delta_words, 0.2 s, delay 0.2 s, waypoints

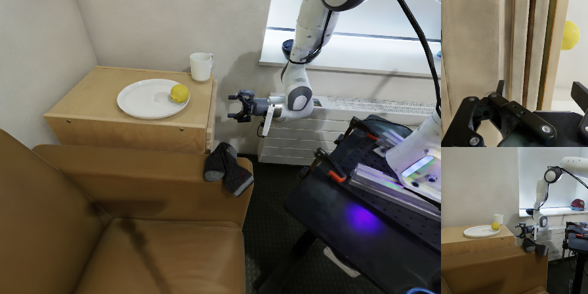R 60 511 758, -100 5 2, -5 -100 -3, 89. Camera 662, 4 70 71, 100 -6 0

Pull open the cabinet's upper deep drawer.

R left 5 down 6 away 11 tipnear 1 cw 1 tipleft 2
